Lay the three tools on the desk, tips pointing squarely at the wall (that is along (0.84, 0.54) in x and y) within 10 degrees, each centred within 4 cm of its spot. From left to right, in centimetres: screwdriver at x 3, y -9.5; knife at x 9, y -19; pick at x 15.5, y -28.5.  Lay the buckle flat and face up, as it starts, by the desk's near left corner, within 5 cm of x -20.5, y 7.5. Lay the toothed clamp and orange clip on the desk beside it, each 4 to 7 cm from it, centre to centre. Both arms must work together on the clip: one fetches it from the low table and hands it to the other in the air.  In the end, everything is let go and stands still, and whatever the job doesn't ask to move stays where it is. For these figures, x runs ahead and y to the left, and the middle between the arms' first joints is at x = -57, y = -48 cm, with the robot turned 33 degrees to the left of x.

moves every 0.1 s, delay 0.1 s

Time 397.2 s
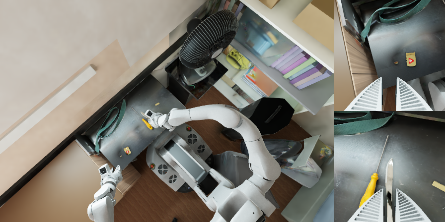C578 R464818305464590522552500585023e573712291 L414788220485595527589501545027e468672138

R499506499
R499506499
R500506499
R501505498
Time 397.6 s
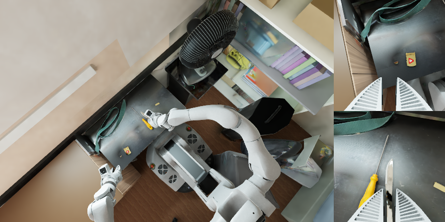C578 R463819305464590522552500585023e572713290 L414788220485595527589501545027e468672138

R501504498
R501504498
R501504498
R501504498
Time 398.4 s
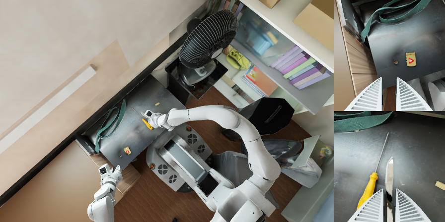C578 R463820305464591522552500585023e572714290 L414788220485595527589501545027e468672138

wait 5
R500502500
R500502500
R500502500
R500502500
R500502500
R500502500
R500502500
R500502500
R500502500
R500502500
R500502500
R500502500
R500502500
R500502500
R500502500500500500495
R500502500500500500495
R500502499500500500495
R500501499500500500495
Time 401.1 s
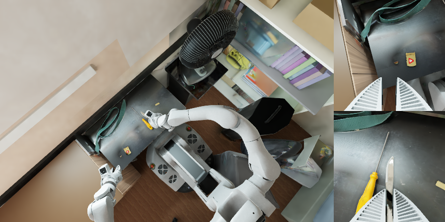C578 R464821305464591522552500586012e572714290 L414788220485595527589501545027e468672138

hold
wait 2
R500499500500500500495
R500499500500500500508
hold
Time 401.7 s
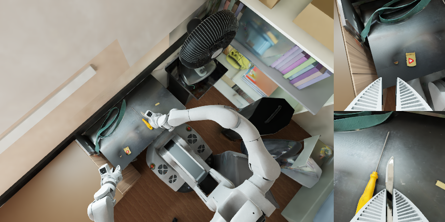C578 R464821305464591522552500586011e572714290 L414788220485595527589501545027e468672138

hold
hold
R500494500
R500488500
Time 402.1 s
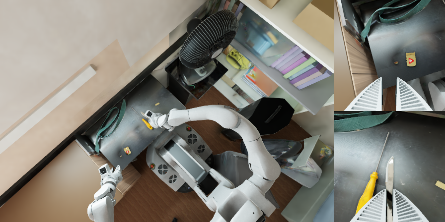C578 R464820305464591522551499586012e573713290 L414788220485595527589501545027e468672138

R499485499
R498483498
R498483498
R498483499
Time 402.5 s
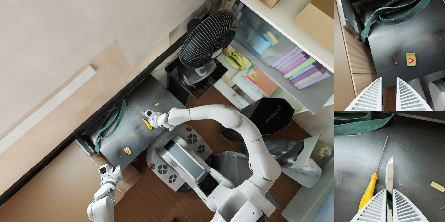C578 R464814305465591522552499586012e573710290 L414788220485595527589501545027e468672138

R498483498
R498486498
R498492498
R498497498
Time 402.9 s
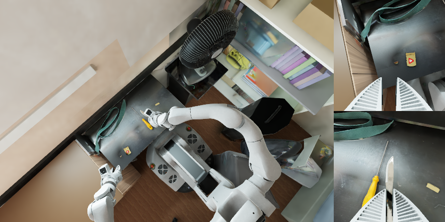C578 R464810305465591523552499586012e573708290 L414788220485595527589501545027e468672138

R498498497
R498498497
R498498498
R498499498
R499499499
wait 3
R500500514500505500500e498503499
R503501546500515500500e494510498
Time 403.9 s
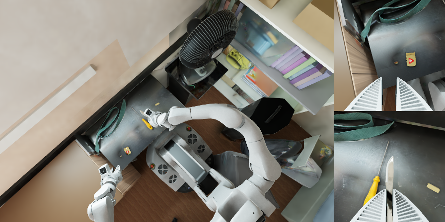C578 R464809307465591523554500584012e573709290 L414788220485595527589501545027e468672138

R509503570500522500500e492516497
R512505559500519499500e493515497
R509506528501509499500e496509498
R504505506
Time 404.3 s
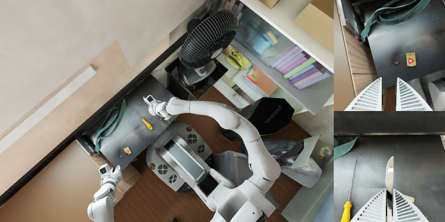C578 R466809327470591530572500570012e571712289 L414788220485595527589501545027e468672138

R502504501
R502503503
R502502503
R502502503
R501502502
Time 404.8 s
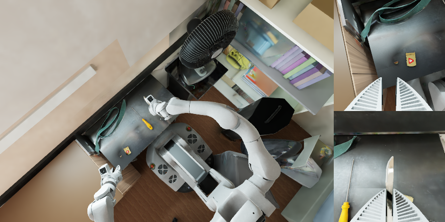C578 R466809327471591530572500570012e571713289 L414788220485595527589501545027e468672138

R501502501
hold
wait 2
R500506501
R500512500
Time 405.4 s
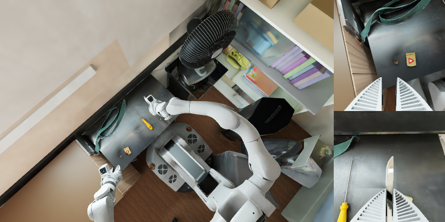C578 R467810328471591531572499569012e571713289 L414788220485595527589501545027e468672138

R500515499
R499515499
R499516498
R499515498
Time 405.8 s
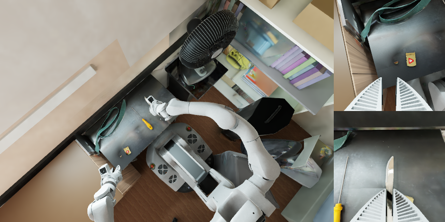C578 R467816328471591531572499569012e571716289 L414788220485595527589501545027e468672138

R499514499
R498509499
R498504499
R498501499
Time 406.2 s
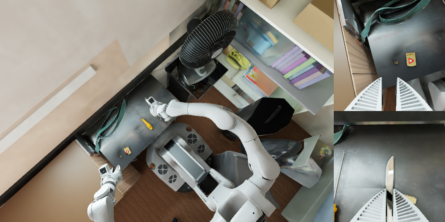C578 R467820328471591531572499569012e570719289 L414788220485595527589501545027e468672138

R499500499499499500514e500506500
R499500499499499500509e500506500
R501502499
hold
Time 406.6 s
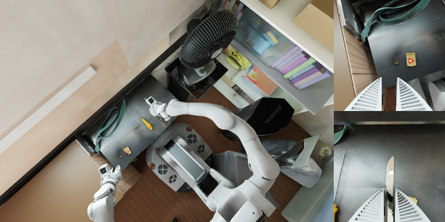C578 R467820328471591531572499570021e570720289 L414788220485595527589501545027e468672138

hold
hold
R499494498
R499488498
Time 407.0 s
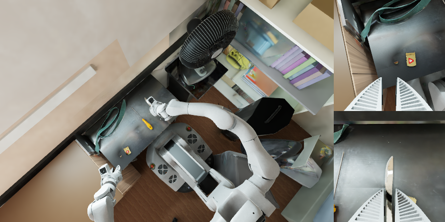C578 R467820327471591530571499570021e570719289 L414788220485595527589501545027e468672138

R500484500500500500522
R499482501500500500522
R499482501500500501513
R499482502
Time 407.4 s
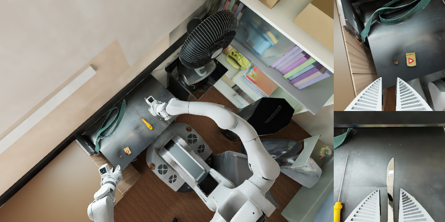C578 R467815327471591530571500570041e571717289 L414788220485595527589501545027e468672138

R499482501
R498485501
R499492501
R499496501
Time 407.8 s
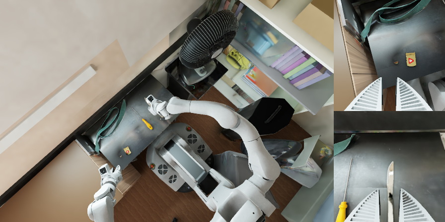C578 R467810327471591530571500570041e571715290 L414788220485595527589501545027e468672138

R499497500
R499497500
R499497500
R499497500
hold
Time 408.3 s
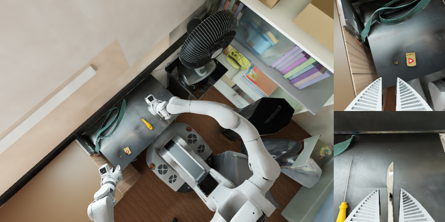C578 R467810328471591530571500570041e571714290 L414788220485595527589501545027e468672138

hold
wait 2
R499499500501499500500e499499499
R495498498502496500500e499496499
R490497496503492501500e499493499
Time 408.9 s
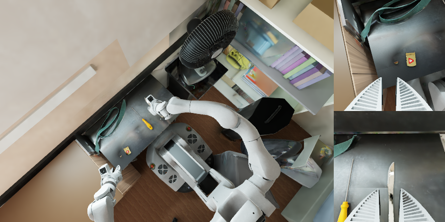C578 R466809327470590530570500571041e571713290 L414788220485595527589501545027e468672138

R488496492503487502500e500489499
R488495487503483501500e502485500
R491495484503480500500e501483499
R496497480503478499500e502480498
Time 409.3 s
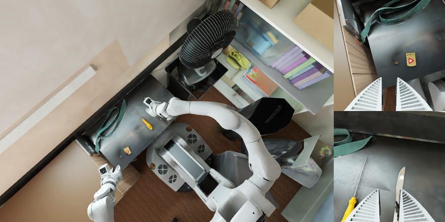C578 R461808322462589525552498585041e572708289 L414788220485595527589501545027e468672138

R505500477502478497500e502478498
R513501476501478494500e502477497
R523503478500478492500e502477496
R533504480499479490500e504476496
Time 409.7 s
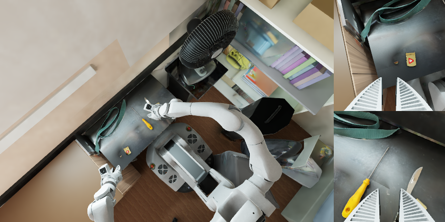C578 R466809312462591514522495597041e573700288 L414788220485595527589501545027e468672138

R541504483499482489500e505476496
R546503487498484488500e506477496
R548501491498487488500e505479496
R545499495498490489500e505482496
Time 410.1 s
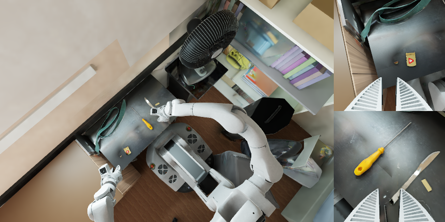C578 R484811306476597503499497600041e575692287 L414788220485595527589501545027e468672138

R540498497498492490500e504485496
R532498499499495492500e503489497
R520499500500497495500e503493498
R509500501e502496499
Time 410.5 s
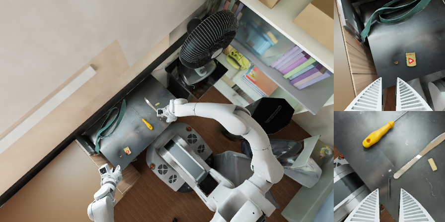C578 R496811304486599499491500600041e576687286 L414788220485595527589501545027e468672138

R504501502
R503501502
R503501502
R503501502
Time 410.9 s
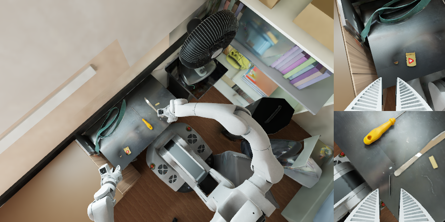C578 R497811305486599499490500600041e576687286 L414788220485595527589501545027e468672138

hold
hold
hold
hold
R498504500500500501475
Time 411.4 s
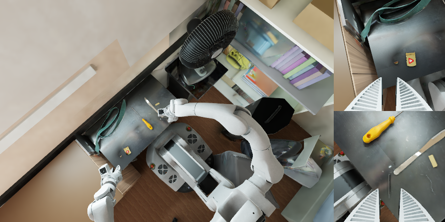C578 R498811305487599499490500600041e576687286 L414788220485595527589501545027e468672138

R497508500500500501475
R496511499500500500490
R496511499
R496510499
